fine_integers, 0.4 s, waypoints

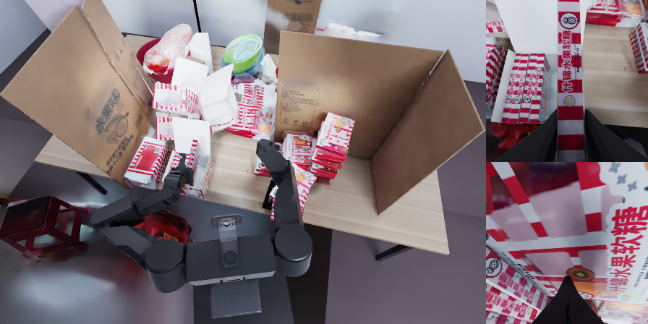R 645 -275 90, 26 -33 -91, 52 84 -16, 0. L 457 176 307, 67 -21 -71, -28 -96 2, 26. Camera -158 -43 1390, 50 -3 -86, -11 -99 -2
64514,-27512,8998,7094,26839,-3635,0,45721,17624,30709,27704,-3811,11250,2582

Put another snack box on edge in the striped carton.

62826,-24531,7814,6827,27021,-3706,39,46043,19151,29578,28025,-3630,11248,1538
